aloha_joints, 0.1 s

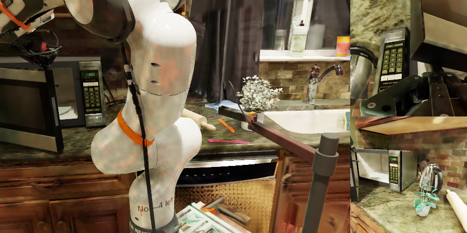R joints -20 -28 29 -126 -17 124 59, 522 40 306, 43 -39 -82, 67 74 0, 0. Camera -439 325 435, 70 -64 -32, -68 -73 0
[-0.342, -0.486, 0.510, -2.202, -0.302, 2.163, 1.027, 0.00]

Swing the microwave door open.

[-0.314, -0.546, 0.581, -2.220, -0.271, 2.069, 1.151, 0.00]
